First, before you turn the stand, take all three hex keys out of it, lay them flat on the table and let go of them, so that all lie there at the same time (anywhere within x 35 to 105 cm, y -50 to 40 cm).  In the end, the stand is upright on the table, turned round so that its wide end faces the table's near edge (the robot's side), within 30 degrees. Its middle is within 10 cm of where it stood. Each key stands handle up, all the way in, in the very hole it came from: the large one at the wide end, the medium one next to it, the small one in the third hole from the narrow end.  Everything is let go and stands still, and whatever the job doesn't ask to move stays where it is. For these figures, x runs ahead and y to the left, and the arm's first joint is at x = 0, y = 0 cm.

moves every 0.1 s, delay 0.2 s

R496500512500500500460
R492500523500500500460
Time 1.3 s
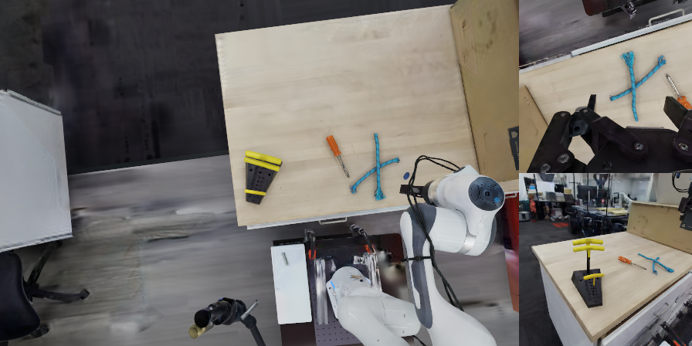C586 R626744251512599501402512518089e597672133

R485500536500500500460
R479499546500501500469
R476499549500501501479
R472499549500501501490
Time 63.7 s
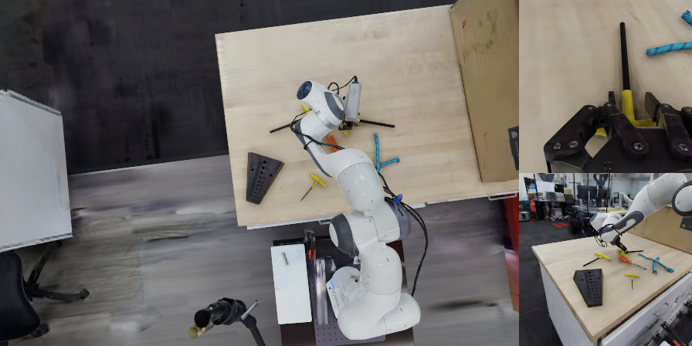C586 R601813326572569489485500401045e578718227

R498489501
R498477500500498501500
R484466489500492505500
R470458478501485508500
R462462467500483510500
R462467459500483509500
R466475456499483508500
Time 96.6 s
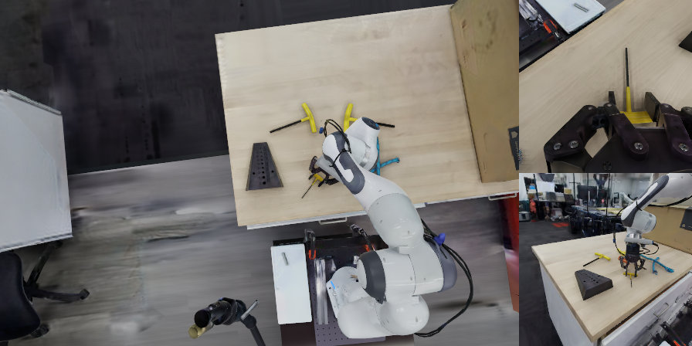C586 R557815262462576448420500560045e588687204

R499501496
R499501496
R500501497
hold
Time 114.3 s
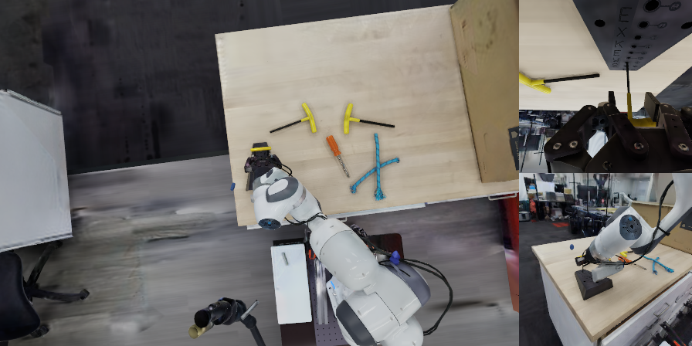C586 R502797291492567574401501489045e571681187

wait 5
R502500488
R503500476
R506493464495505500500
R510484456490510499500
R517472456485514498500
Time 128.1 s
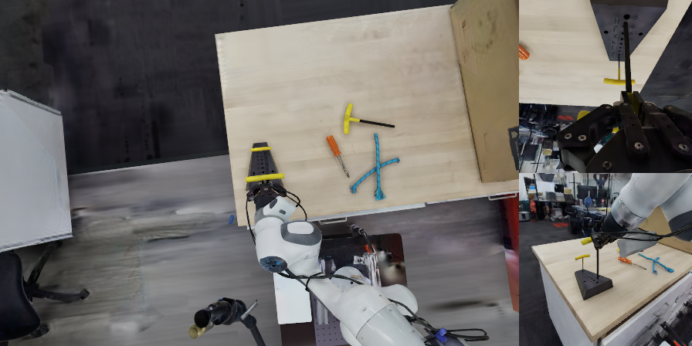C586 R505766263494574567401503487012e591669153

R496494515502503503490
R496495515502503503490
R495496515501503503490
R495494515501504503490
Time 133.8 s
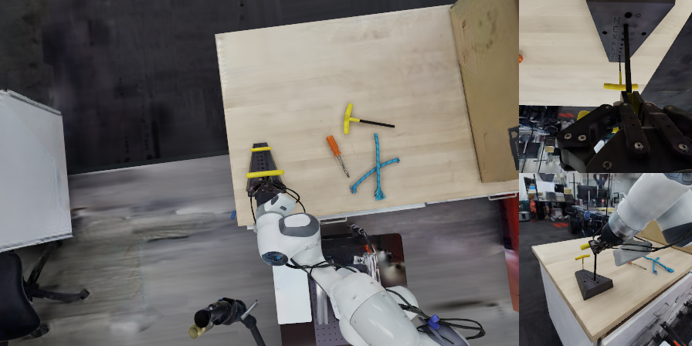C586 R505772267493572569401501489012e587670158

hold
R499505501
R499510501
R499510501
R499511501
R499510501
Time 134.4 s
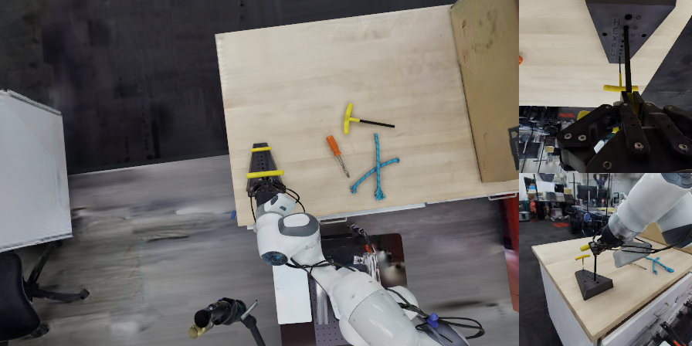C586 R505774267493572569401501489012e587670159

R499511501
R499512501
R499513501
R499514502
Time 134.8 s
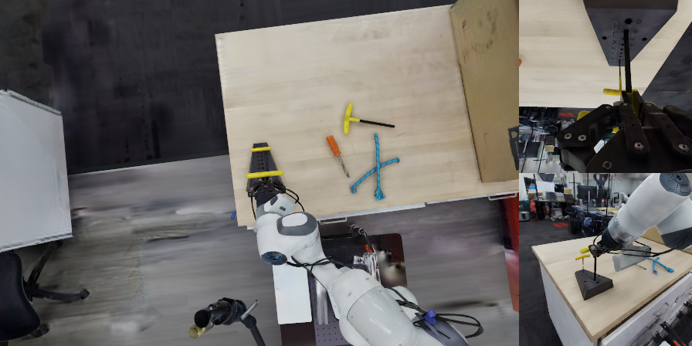C586 R505776266493572569401501489012e586670161

R500513501
R499509502
R499504502
R498501502
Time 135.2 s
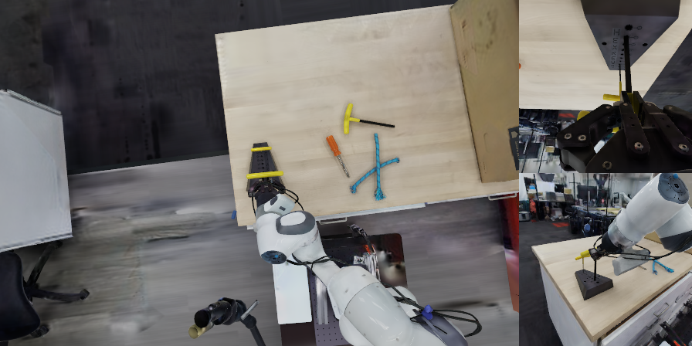C586 R505779266493572569401501489012e585670162

R498500502
R498500502
R498500502
R498500502
R499500502
hold
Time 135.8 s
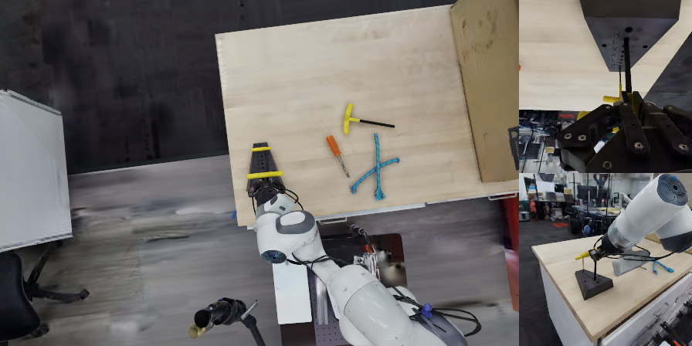C586 R505780266493572569401501489012e585670163

hold
hold
hold
hold
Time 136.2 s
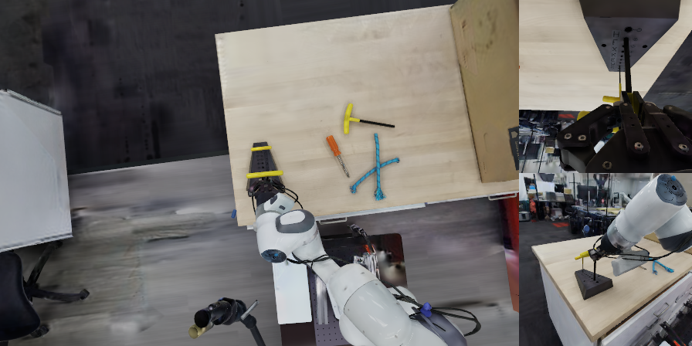C586 R505780267493572569401501489012e585671163

R500500500500500500534
R500500500500500500533
R500500500500500500531
R500500499500500500522
R500500499500500500512
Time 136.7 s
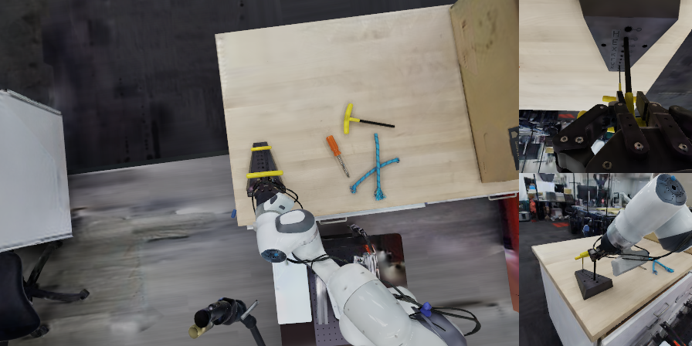C586 R505780267493572569401501489027e585671163

hold
hold
hold
hold
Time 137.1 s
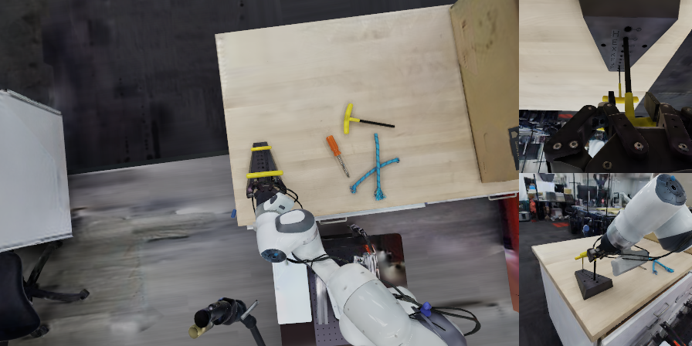C586 R505780267493572569401501489045e585671163

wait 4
R502500487
R503500476
R513498465496496499500
R525494458491493499500
R528491465491493498500
R539490476490491497500
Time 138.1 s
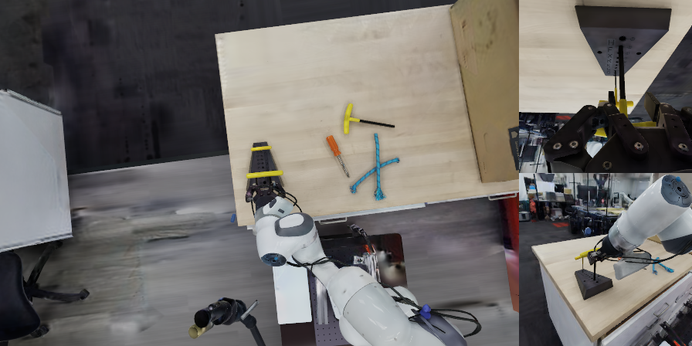C586 R504781262491574567401500487045e586670161

R547492484488488496500
R544496488488489497500
R546499494486487496500
R545502498485485496500
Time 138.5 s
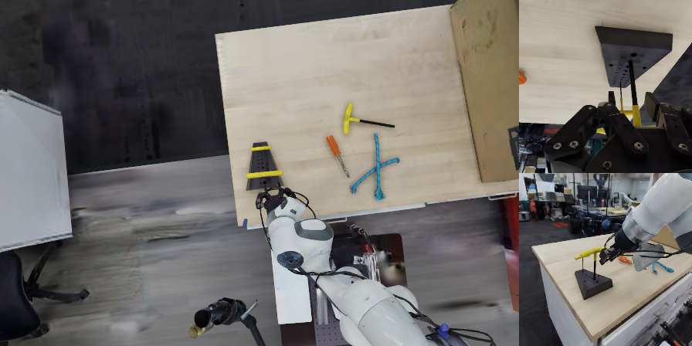C586 R514779257488581557402501479045e593669153

R538504499486486496500
R539506502485486495500
R539508503484485494500
R533507503485486494500
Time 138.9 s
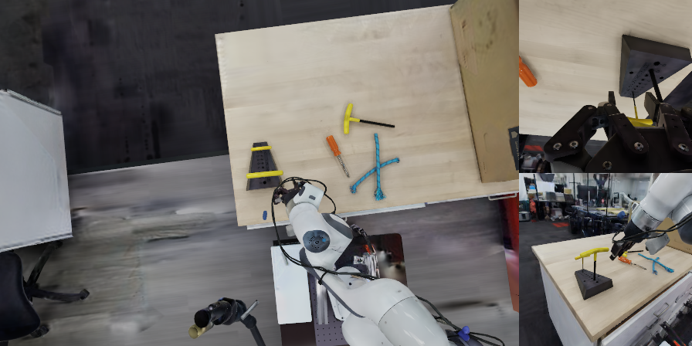C586 R526779260485588545405501468045e601669153

R532505508485485494500
R531505512484485493500
R526505512485486494500
R526507517485486493500
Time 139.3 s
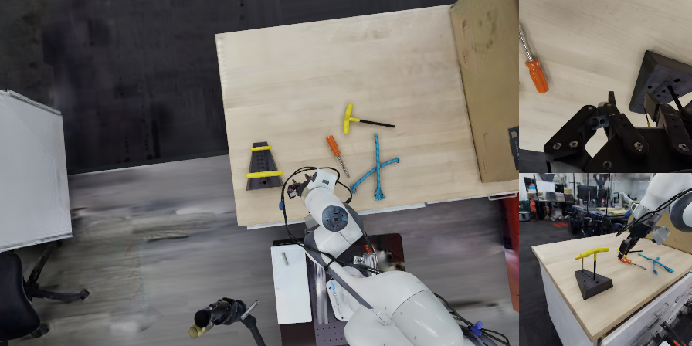C586 R539781264487594532410502457045e605670156

R527510520484485492500
R523510518485486493500
R524510522485485492500
R525510524485484491500
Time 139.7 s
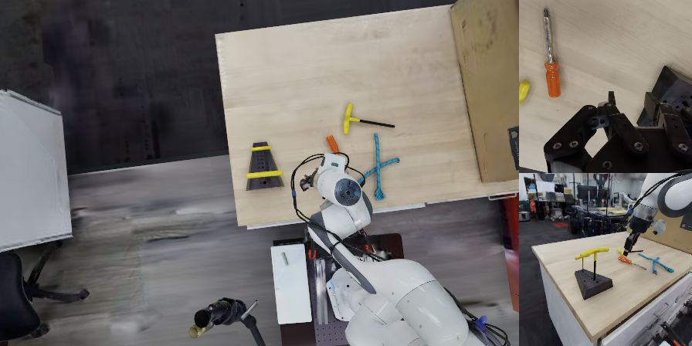C586 R550783269491598518416502447045e603670161

R520509522486486492500
R521510525486486492500
R523511527485485491500
R521510525487486492500
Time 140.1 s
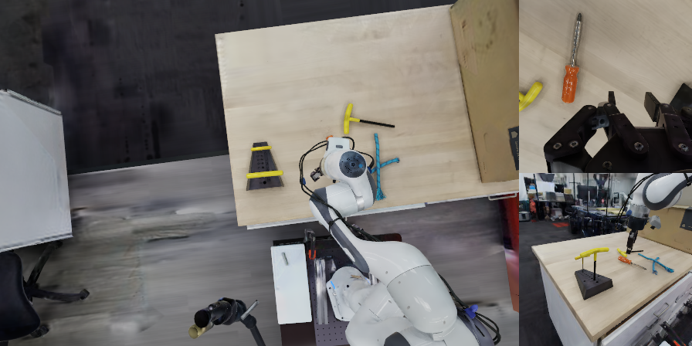C586 R559785276499600506423503436045e595671169

R523510529487486491500
R525511530486486490500
R521509527487487492500
R522510530487487491500
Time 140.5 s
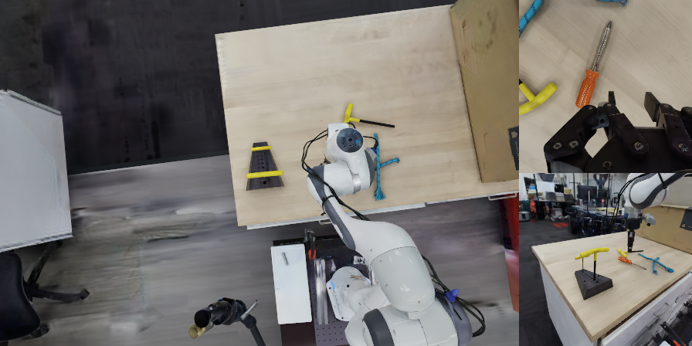C586 R568788283510599496432504427045e585674178

R523511531487486490500
R519510528488487492500
R520511530488486490500
R522511532488486489500
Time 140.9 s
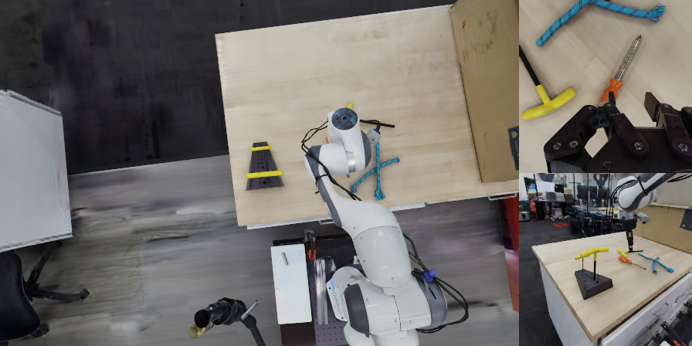C586 R577790291523597488441504419045e576680189

R519509529489487489500
R520510532490486488500
R522511534490485487500
R519509531490486489500
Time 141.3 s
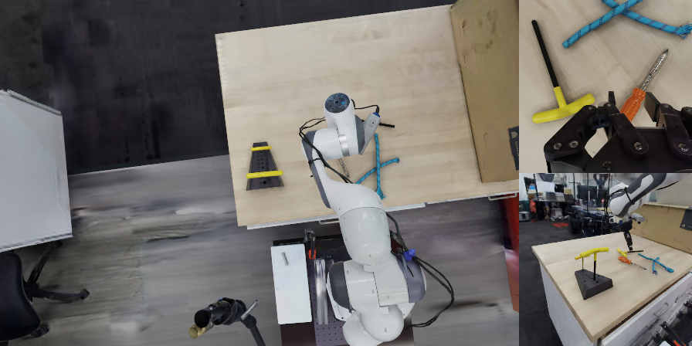C586 R584794300535592483451503413045e569689199

R519511533490486488500
R519513536490486487500
R515511532491487488500
R511513531492488488500
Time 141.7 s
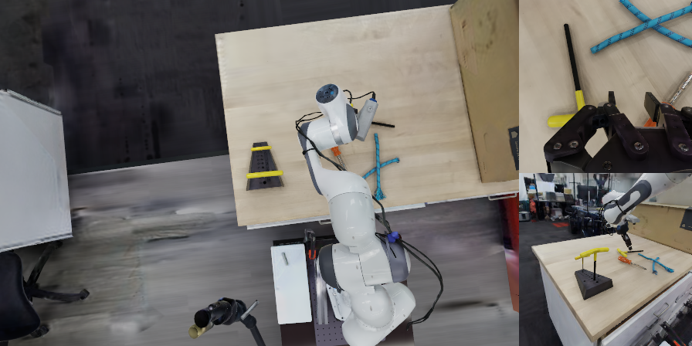C586 R592798309549585483462503407045e565698208

R507512528493489489500
R504510526493490491500
R502508522494491492500
R501505518494493494500
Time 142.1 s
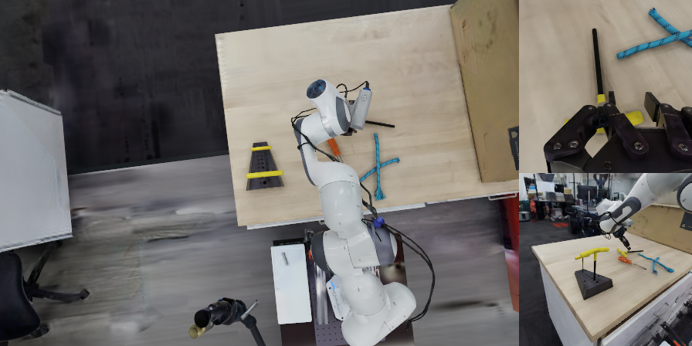C586 R597802318562577485473503404045e563708215

R499504514495494495500
R497503511495495497500
R496503509495496497500
R495503507495496497500
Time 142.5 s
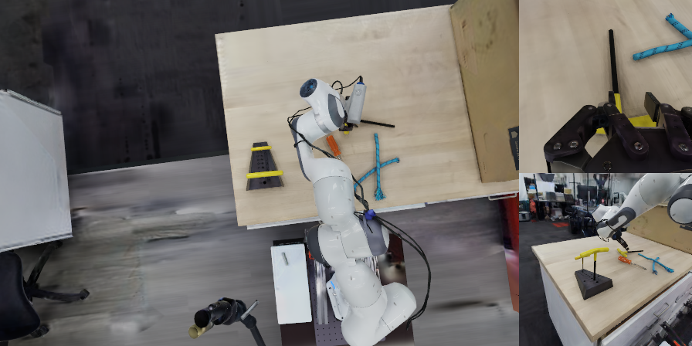C586 R598805324568572488479503402045e561716219

R494503507495496497500
R494504507495496497500
R494502505495497498500
R495501502496498500500
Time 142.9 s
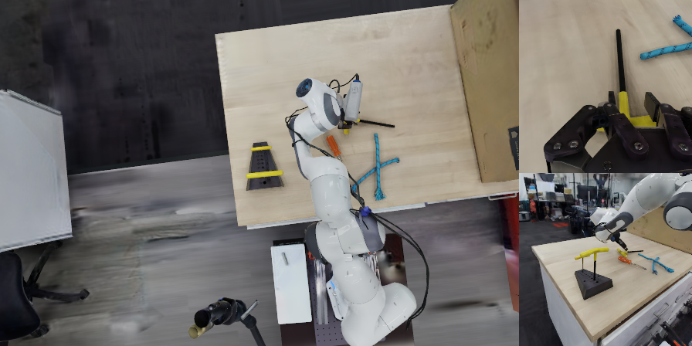C586 R598807326571569489482503402045e560720220

R496499500496498501500
R496497499496498501500
R496497499496498501500
R495497499496499501500
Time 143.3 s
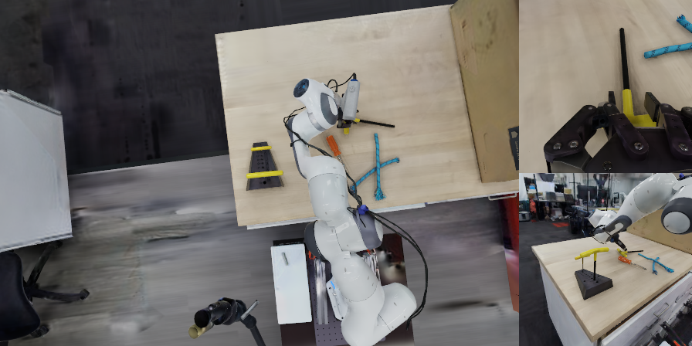C586 R598808327573568490484503401045e560722221

R496498498497499501500
R497499499
hold
hold
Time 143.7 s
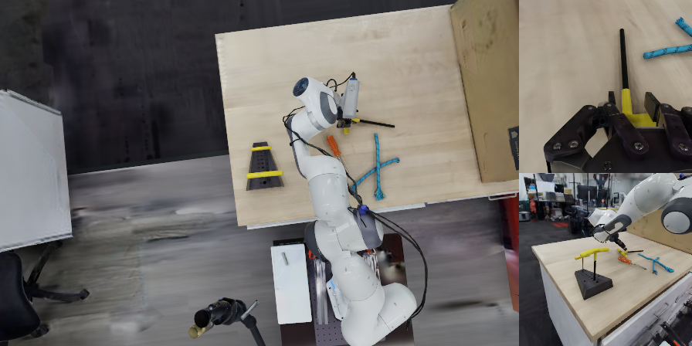C586 R597807327572568489485500401045e560722222

hold
R503507499
R506512498
R507515498
R507516498
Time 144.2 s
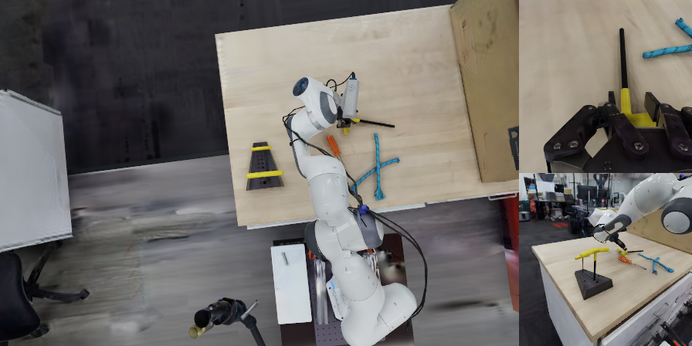C586 R597807327572568489485499401045e561722222

R506515499
R505513500
R504512500
R504512500
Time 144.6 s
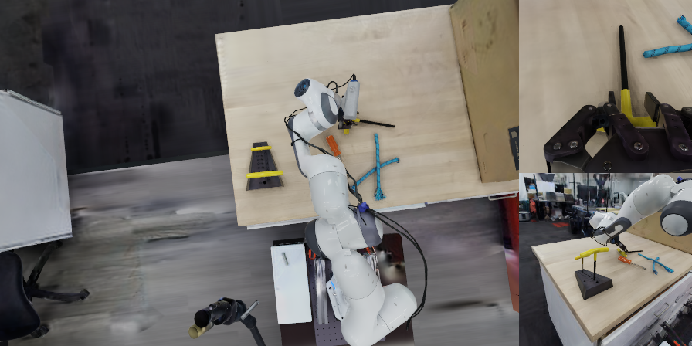C586 R599811326573567487484498401045e561724223

R504512499
R503511499
R502508499
R501506499
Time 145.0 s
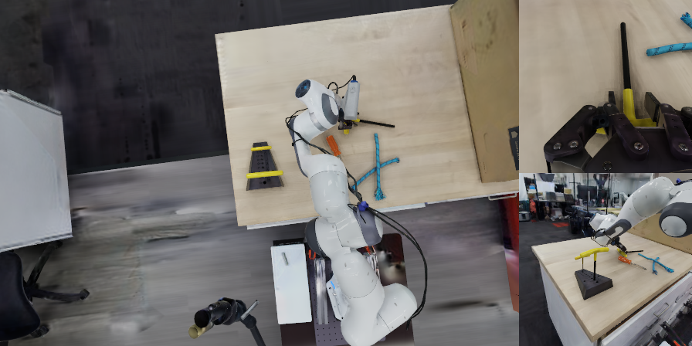C586 R600813326573567487485497401045e561725223

R501504499503500501500
R501504499503500502500
R501503498
R500501497
